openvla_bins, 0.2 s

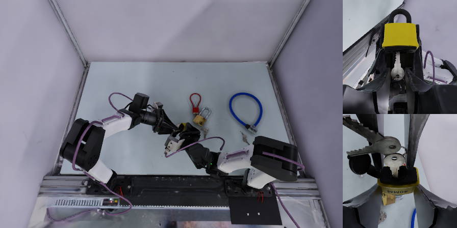R 62 66 941, -46 -67 58, 37 -74 -56, 43. L 13 68 911, 92 24 30, 37 -77 -52, 19. Camera 966, 0 -51 -86

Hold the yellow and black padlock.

127 129 128 128 127 127 0 128 128 128 128 128 128 0
